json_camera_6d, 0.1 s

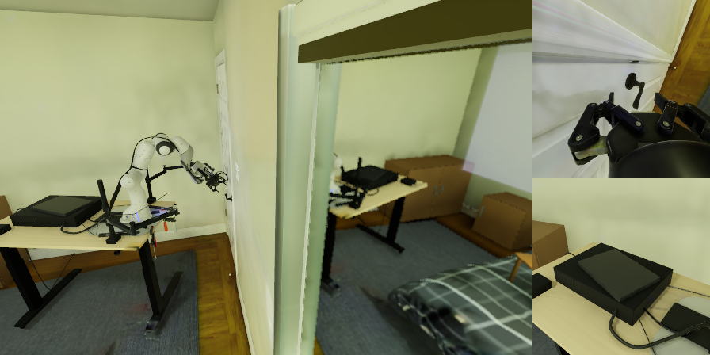R -386 103 2241, 60 64 48, -71 70 -5, 84. Camera 999, 0 -93 -37
{"arm": {"position": [-0.386, 0.103, 2.241], "rotation": [0.370, 0.305, -0.877, -0.707, 0.705, -0.054], "gripper": 0.084}}

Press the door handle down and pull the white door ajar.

{"arm": {"position": [-0.399, 0.121, 2.290], "rotation": [0.419, 0.495, -0.761, -0.758, 0.653, 0.007], "gripper": 0.084}}
